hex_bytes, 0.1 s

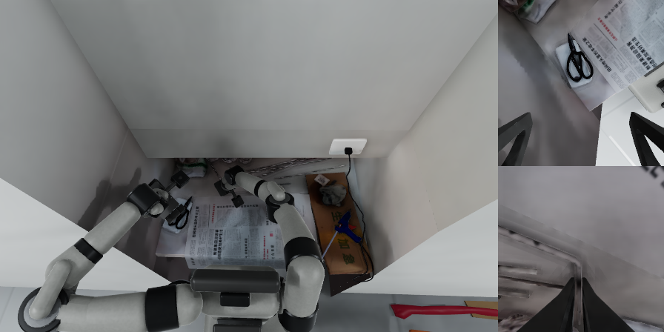R -129 1226 591, -15 94 30, -84 4 -54, 7. L -283 896 377, 1 95 31, 73 21 -66, 89. Camera 1241, -2 87 50, 100 2 0

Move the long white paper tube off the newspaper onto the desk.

8057F8802800800800DA480080080080080080002B
